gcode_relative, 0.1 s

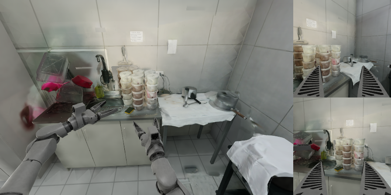R 432 45 278, 97 24 -1, 24 -97 0, 119. L 530 268 322, 75 -67 0, -67 -75 0, 119. Base. Camera -108 27 749, 87 1 -50, 0 -100 -1

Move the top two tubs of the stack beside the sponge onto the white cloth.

T1 G91 G1 X0.0 Y0.0 Z0.0 A0.0 B0.0 C0.0 S118.8
M100 (base) 4.3 0.0 0.0
